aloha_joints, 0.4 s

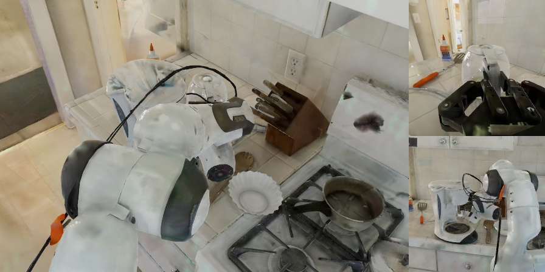R joints 6 32 9 -97 141 144 25, 799 258 111, 79 59 -13, 60 -80 0, 26. Camera 18 -226 816, 62 40 -68, 55 -84 0
[0.106, 0.565, 0.156, -1.699, 2.463, 2.507, 0.439, 0.29]

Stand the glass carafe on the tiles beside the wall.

[0.106, 0.558, 0.157, -1.707, 2.463, 2.505, 0.438, 0.55]
